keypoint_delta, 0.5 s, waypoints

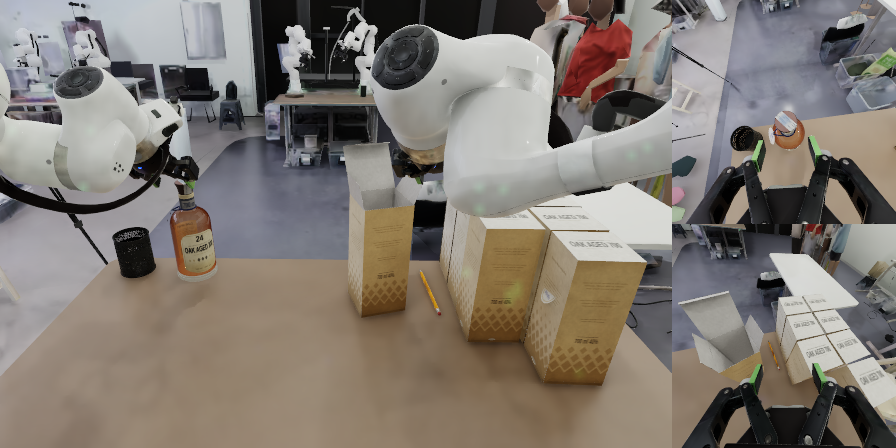R 188 242 686, 36 61 71, 93 -17 -32, 76. L -348 326 879, 5 71 71, 100 0 -6, 66. Camera 580, 0 43 90, 100 0 0

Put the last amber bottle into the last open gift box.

R526457607396548396395585480 L500500500505500500496500500
